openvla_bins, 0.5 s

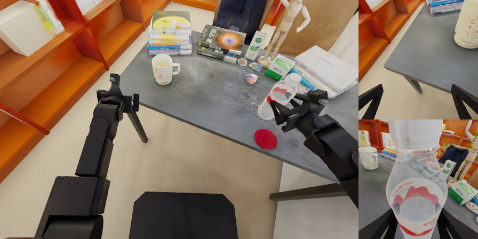R 316 -63 497, -32 -71 63, 92 -40 2, 52. L -225 -98 641, -4 -47 88, 99 9 10, 99. Base. Camera 584, 0 -49 -87

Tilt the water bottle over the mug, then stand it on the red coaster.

136 169 129 107 102 148 32 128 128 128 128 128 128 252 128 128 128
